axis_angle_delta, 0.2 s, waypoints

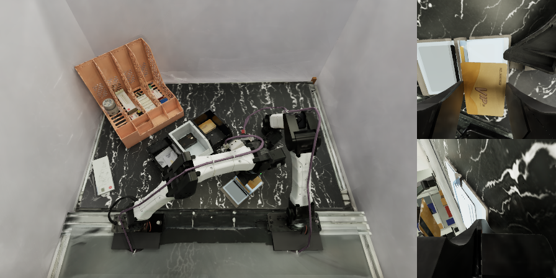R 227 -162 12, -50 71 -51, 31 -40 -86, 0. L 177 -133 81, 37 14 -92, 62 -78 13, 53. Camera -182 10 962, 51 1 -86, 0 -100 -2

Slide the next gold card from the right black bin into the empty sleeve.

right position: 0.2 -0.1 -0.5; rotation: 0.00 -0.94 0.33 1.7
left position: -0.2 1.1 -3.5; rotation: 0.94 0.28 0.18 5.2; gripper: 4.9
